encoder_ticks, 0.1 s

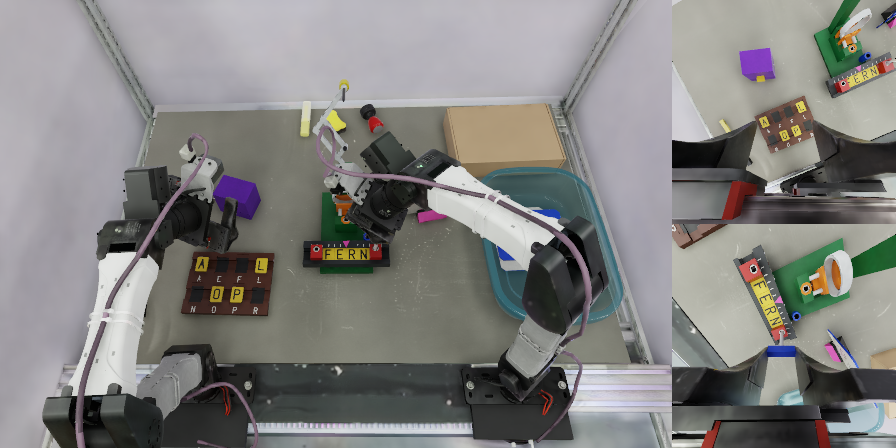R joints 40 98 84 -52 -11 -25, 279 -43 146, 16 41 -90, 92 -38 -1, 44. L joints 2 58 57 -47 18 19, 265 276 201, 65 -29 -71, -40 -91 0, 91. Camera -167 8 959, 49 4 -87, 1 -100 -4
2508,3167,3009,1457,1920,1769,44,2076,2703,2694,1515,2256,2269,91

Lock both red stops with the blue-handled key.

2527,3168,2993,1483,1979,1885,33,2076,2703,2694,1515,2256,2269,92
